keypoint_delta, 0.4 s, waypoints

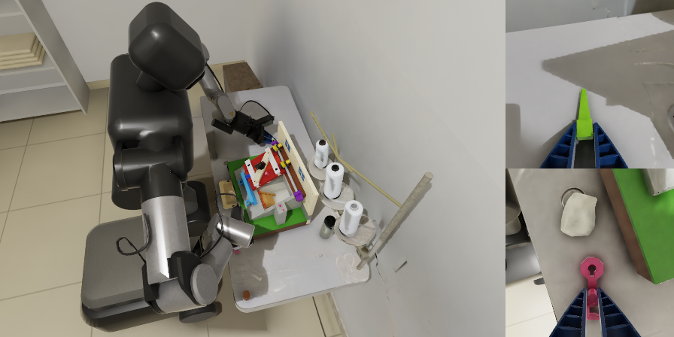R -59 1064 439, 1 96 26, 100 0 -4, 10. L 96 1075 958, 82 57 -1, -1 -1 -100, 16. Camera 1085, 0 80 59, 100 0 0

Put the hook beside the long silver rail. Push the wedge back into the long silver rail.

R501500500511500499490500500 L501498500501500517501500486
